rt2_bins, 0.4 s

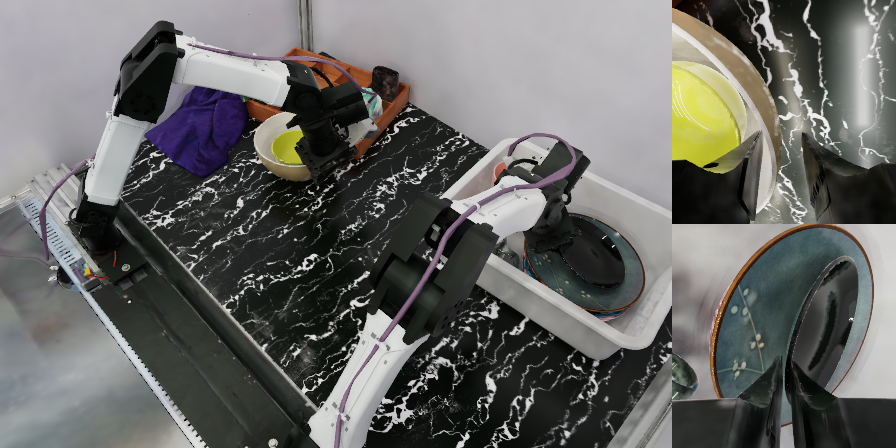R 562 -319 101, 63 -2 -78, 63 -57 52, 4. L 406 136 60, 36 14 -92, -18 -96 -21, 30. Camera -109 -472 823, 45 48 -76, 73 -68 0

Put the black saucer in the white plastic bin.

0 126 129 124 129 132 128 194 129 129 128 129 128 129 255
